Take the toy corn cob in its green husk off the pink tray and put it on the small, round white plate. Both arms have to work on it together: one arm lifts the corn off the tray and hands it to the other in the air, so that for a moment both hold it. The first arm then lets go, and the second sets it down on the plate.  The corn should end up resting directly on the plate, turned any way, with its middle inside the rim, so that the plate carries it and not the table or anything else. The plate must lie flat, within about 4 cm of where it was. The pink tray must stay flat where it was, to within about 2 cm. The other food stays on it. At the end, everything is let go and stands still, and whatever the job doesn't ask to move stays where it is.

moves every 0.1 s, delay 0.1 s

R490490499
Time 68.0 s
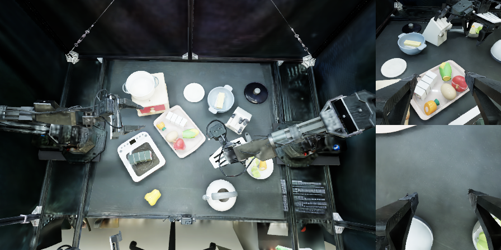C574 R537729285488598515584502554062 L465688311594533512513499401061

R480480498
R472474501500493501500
R469474507500487502500
R471478513500482503500
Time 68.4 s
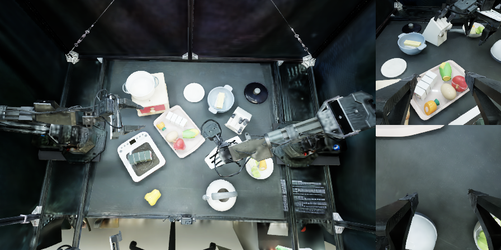C574 R532724285489598515580500560062 L465688311594533512513499401061

R473480516500480504500
R475484519500479504500
R475486520500479505500
R476490522500479505500
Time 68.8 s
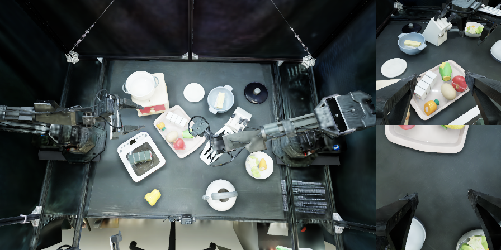C574 R525720290483598512561500579062 L465688311594533512513499401061

R477491523500479505500
R478494525500479505500
R479496525500479505500
R480499525500479505500
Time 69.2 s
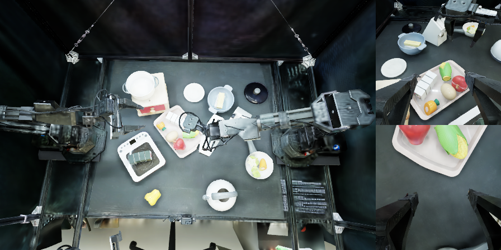C574 R519720298478597507535501594062 L465688311594533512513499401061

R481500524500480505500
R483504523500480505500
R484506522500480505500
R488502514499487504500
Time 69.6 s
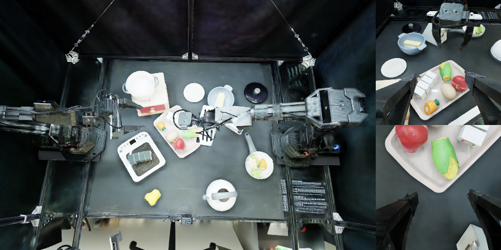C574 R515723307475597502506500600062 L465688311594533512513499401061

R490503511499489504500
R490504508499488504500
R491505509500489504500
R493502507500493503500
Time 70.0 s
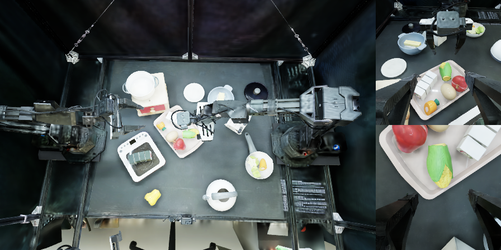C574 R513726311473596497488500599062 L465688311594533512513499401061

R495502504499494502500
R496502503499495502500
R496502503499495502500
R496502503499496502500
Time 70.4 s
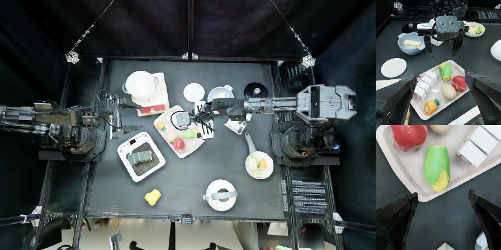C574 R513729312473596495479500598062 L465688311594533512513499401061

R497503502500496502500
R498503502500496502500
R498502502499496502500
R498500502
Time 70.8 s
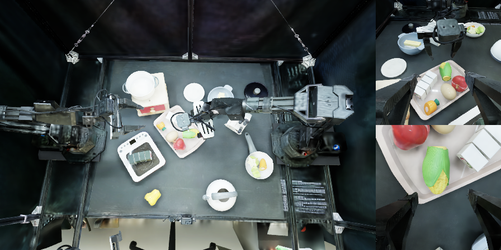C574 R512731313472596493472499596062 L465688311594533512513499401061

R498499502
R498497502
R498496500
R498497501
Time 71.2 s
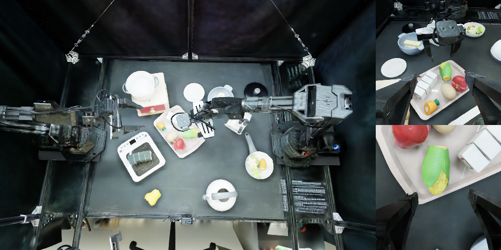C574 R512732313472596492471499596062 L465688311594533512513499401061

R498497501
R498497501
R498497500
R499497500
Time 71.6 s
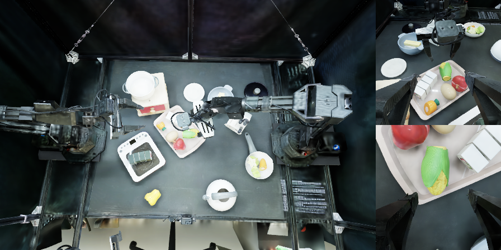C574 R512731313472596492472500596062 L465688311594533512513499401061

R499497500
R499497500
R499497500
R499497500
R499498500
R499498500
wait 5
R501500496
R502501492
R500505492
R500512493
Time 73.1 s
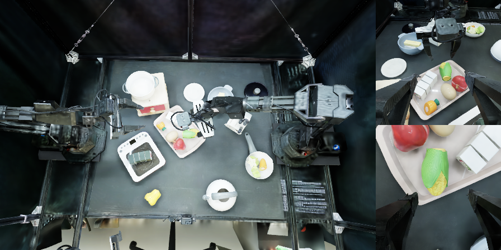C574 R511730313470595492472499596062 L465688311594533512513499401061

R500518495
R500523496
R500526495
R500527494
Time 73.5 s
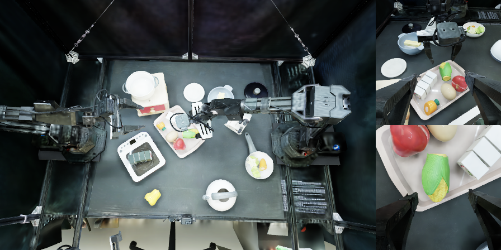C574 R509734312469595492473499596062 L465688311594533512513499401061

R500526494
R500525494
R501520495
R502517495
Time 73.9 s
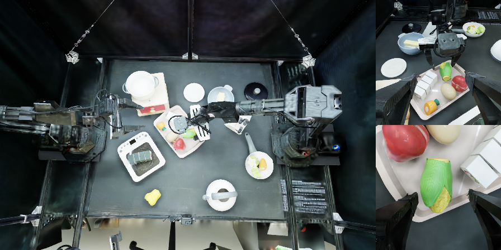C574 R508739312469595492473499596062 L465688311594533512513499401061

R503512496500499498460
R504509496500499498460
R504496496502497499471 L504497497493497501500
R504483496504495501480 L508493494486494502500
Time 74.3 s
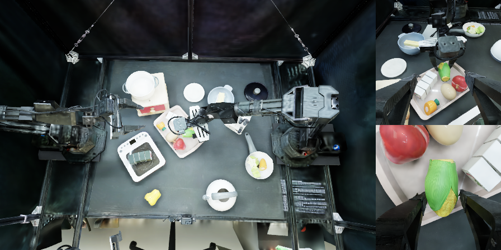C574 R508740312469595493473499596038 L465689311594533512514498401061

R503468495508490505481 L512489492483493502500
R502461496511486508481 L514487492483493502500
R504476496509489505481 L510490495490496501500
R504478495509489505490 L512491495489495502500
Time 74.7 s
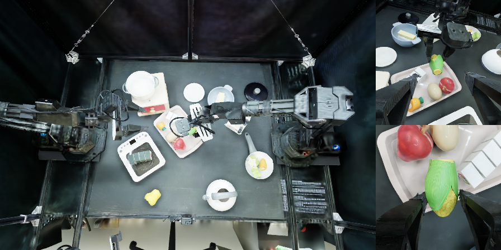C574 R508729311463593497463488592031 L468687309591539512522479405061

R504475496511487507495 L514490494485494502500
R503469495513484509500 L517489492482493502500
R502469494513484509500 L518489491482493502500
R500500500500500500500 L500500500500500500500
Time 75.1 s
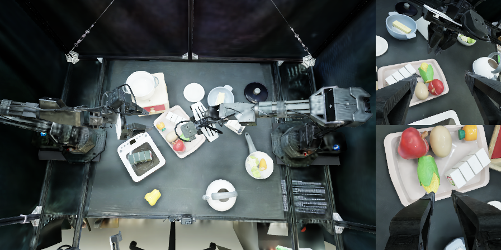C574 R508718311454588503451472583019 L472685307589544512530462412061

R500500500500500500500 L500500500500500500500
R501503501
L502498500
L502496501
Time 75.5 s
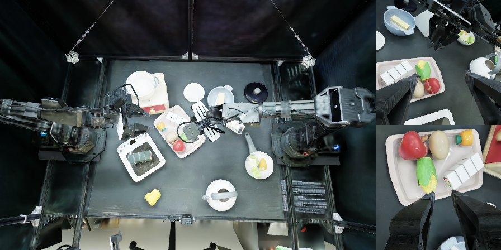C574 R508716311452588503450470581019 L472685306589545511531460414061

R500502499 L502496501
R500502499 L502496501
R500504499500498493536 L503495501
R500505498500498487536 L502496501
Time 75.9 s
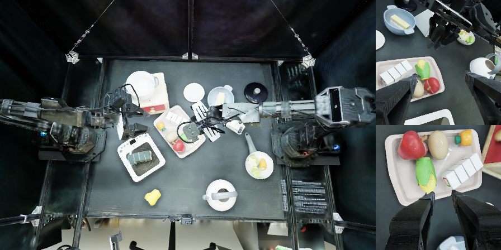C574 R508716311452588504450469581025 L472685306589545511531460414061

R500513497500497483523 L501497500
R500520497500497481505
R501524497500498485500
R500522497500498489500
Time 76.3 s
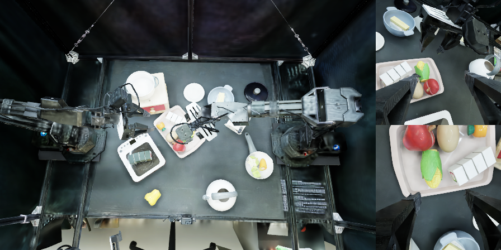C574 R508720311469595503443479579054 L473685306589545511531460414061

R500519498500498492500
R500516498500498494500
R500512498500499496500
R499510498500499497500
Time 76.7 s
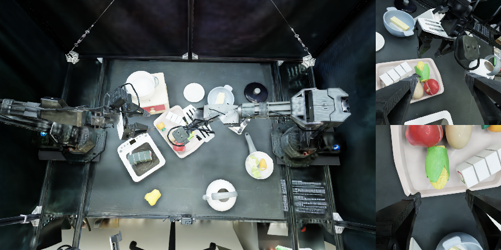C574 R509725311478597502440484579054 L473684306589545511531460414061

R499509498500499497500
R499509498500499497500
R500509498
R500509497500499497500
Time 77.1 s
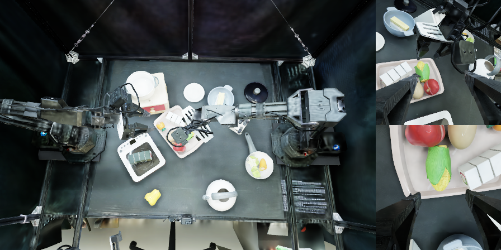C574 R508728311480598502440486579054 L473684306589545511531460414061

R500509497
R500507497
R500504498
R499503498
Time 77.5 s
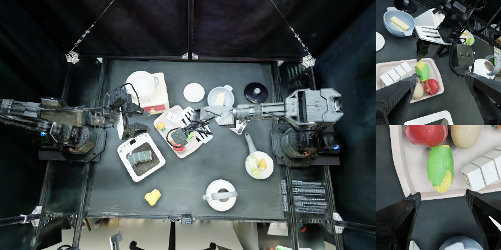C574 R509729310482598502439487578054 L473684306589545511531460414061

R499503498
R499502498
R499502498
R500502499
R500501499
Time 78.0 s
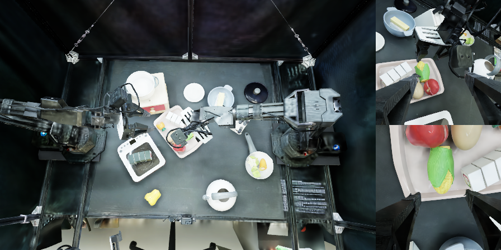C574 R508730310482598502439487578054 L473684306589545511531460414061

R500500499
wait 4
R499505500
R499510500501500499500
R498516500
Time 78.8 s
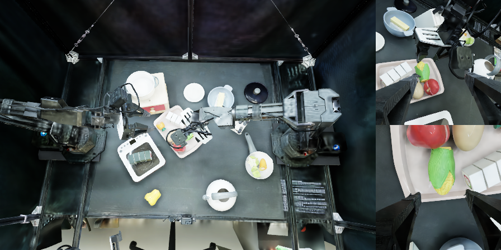C574 R508731310483598502438487578054 L473684306589545511531460414061

R498520499
R498521500
R499520500
R501518500
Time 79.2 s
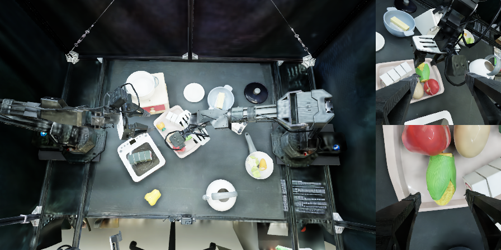C574 R506736310482598503438486577054 L473684306589545511531460414061

R502517500
R503515500
R503513500
R504510500
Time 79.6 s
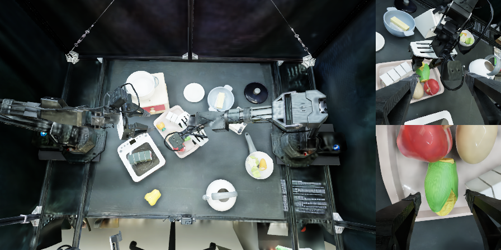C574 R505741310482598503438486577054 L473684306589545511531460414061

R505506500
R506505500
R505504500
R505504500
R505504500
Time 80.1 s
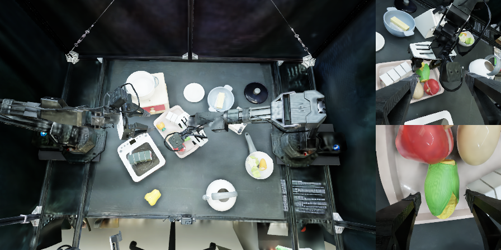C574 R505742310482598503438486577054 L473684306589545511531460414061

R504503500500501499463
R503502500500501499463
R501501500500500500477
R501500500500500500479
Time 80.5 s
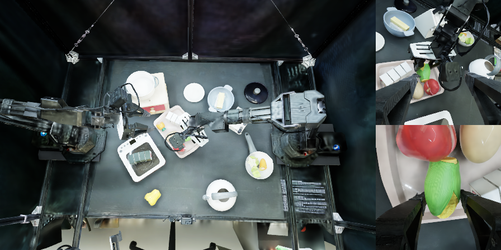C574 R506743310483598503438487578039 L473684306589545511531460414061

R501500500500500500480
R501501500500500499480
R501488500 L503497498495498501500
R502475501 L506495495490496501500
R501462501502496505490 L508493494487495502500
R496450501504493511490 L508494494487495502500
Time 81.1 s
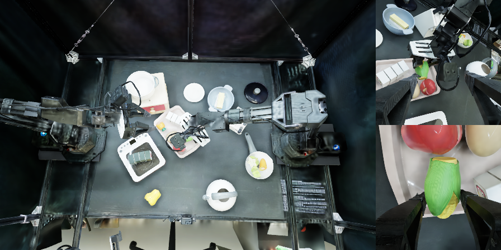C574 R508740310486599503438488577039 L474683306588546511534454418061

R496458502504494510490 L506496495491496502500
R498461499505491511490 L508496494491496501500
R498458498507489514490 L511495493489496502500
R497466498505492512490 L508497495492497501500
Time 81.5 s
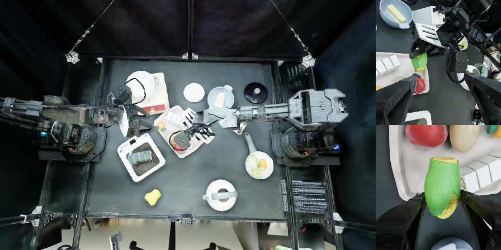C574 R508727311474596507433477571039 L477681304587549510540444428061

R497467497505491512490 L510497495491497501500
R499465498506489513490 L512496494489496501500
R498459497508487516490 L516496493487495502500
R498458495508487517490 L517497493486494502500
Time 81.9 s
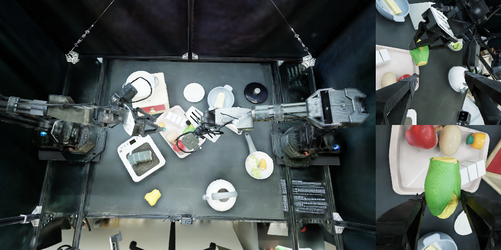C574 R508716310460591509429463560039 L481680302585551507544436437061

R498462494508487517490 L518498493486494502500
R498464495508487517490 L519499493486494502500
R498467494508487517490 L521500494486494502500
R498470494508487517490 L521500494487495501500
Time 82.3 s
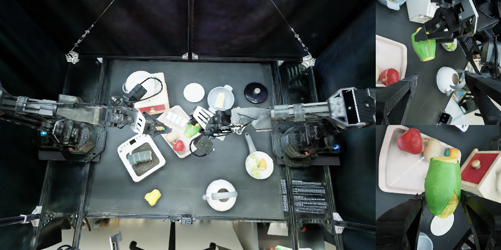C574 R508705308442581509429444543039 L488680299583555504550427453061

R498479496505492512490 L514499497491496500500
R498483496504493510490 L512498498493497500500
R498485496504493509490 L512499498493497500500
R498485496504493509490 L512498499493497500500
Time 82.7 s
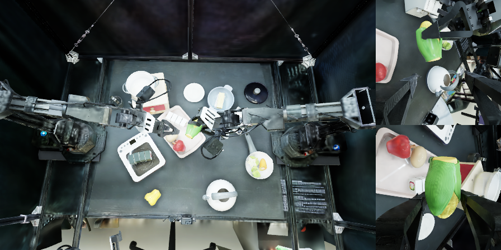C574 R508698307430571507434432530039 L493681297582557501553423464061

R498487497502495508490 L511498499494497500500
R499488497502496507490 L508497500496497500500
R499490499502496507490 L506499501496498500500
R498490498503495507490 L506499500
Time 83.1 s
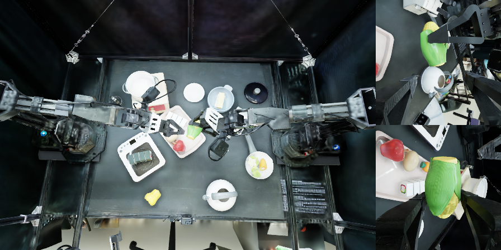C574 R508695306424565504438425522039 L497682297582558500555422471061

R498490499502496507490 L506498500498499499500
R499490500502496507490 L506497501498499499500
R499492502501498505490 L504496501
R498495503499500503490 L502496501
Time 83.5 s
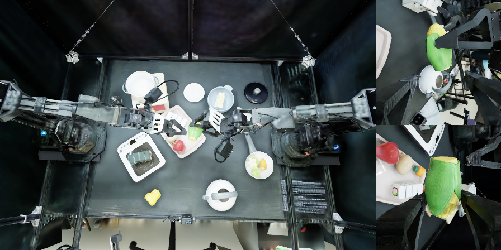C574 R508692304419559501442420515039 L499682296582558499556421474061

R498497504 L501496502
R498497503 L500496502
R498497504 L500496502
R498497503 L500496502
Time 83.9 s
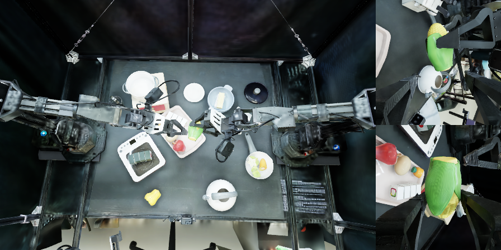C574 R508692304419558500443419515039 L499682296582558499556421475061

R498498503 L500496501
R498498501 L500497501
R499498501 L500497501
R499498500 L500498500
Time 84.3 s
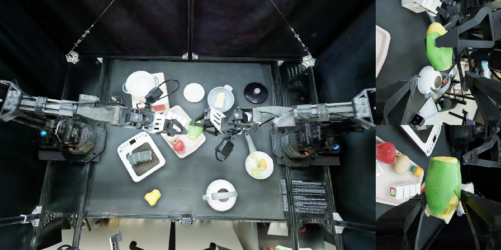C574 R508692305418558501443419516039 L499682297582558499556421475061

R499498500 L500498500
R499498500
R499498500
R499498500
R499498500
hold
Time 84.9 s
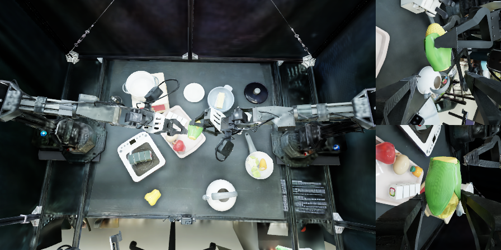C574 R508691305418558501443419515039 L499681297582557499555420475061

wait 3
L509506501496497500500
L519512502493495500500
L523517502495496501500
L523518502497498501500
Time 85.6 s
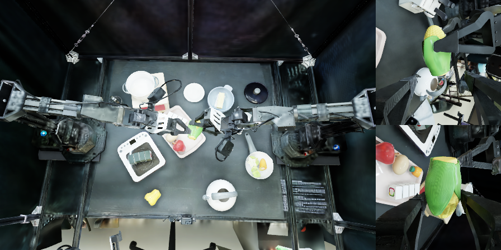C574 R508691305418557501443419515039 L503683297582557499555419480061

L520516500
L518514501
L514512501
L511510500
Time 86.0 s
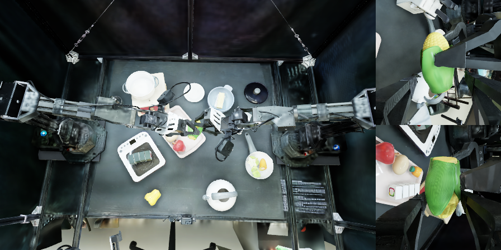C574 R508691305418557501443419515039 L509688297582557499556419482061

L506507500
L504505500
L502503500500500501460
L501502500500500501460
